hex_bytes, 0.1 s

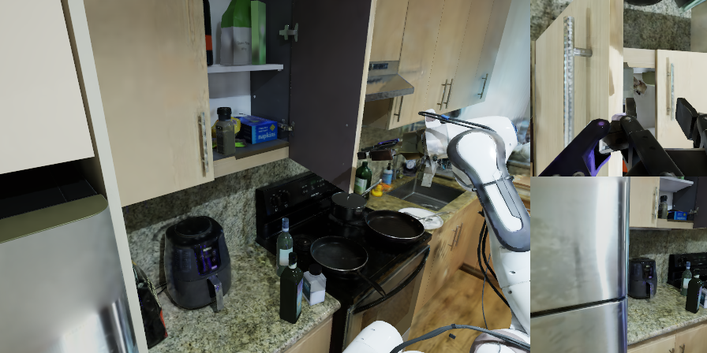R 288 281 868, -82 32 48, -51 0 -86, 42. Camera 1019, 0 38 93, 100 0 0

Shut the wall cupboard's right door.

84275E7CC78A8137C985C
